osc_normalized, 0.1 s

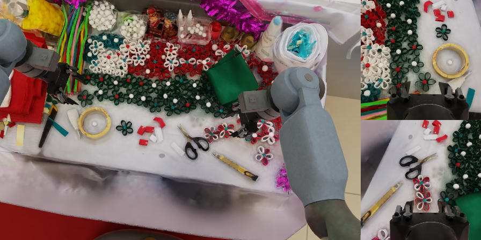R 535 -204 43, -10 33 -94, 95 31 0, 53. L 568 238 44, -5 -34 -94, -99 14 0, 64. Camera 289 -96 1029, 24 3 -97, 14 -99 0

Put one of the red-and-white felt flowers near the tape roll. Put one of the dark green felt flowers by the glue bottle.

[-0.008, 0.013, -0.009, 0.000, 0.000, 0.000, -0.01, -0.011, 0.006, -0.015, 0.009, 0.003, 0.001, -0.25]
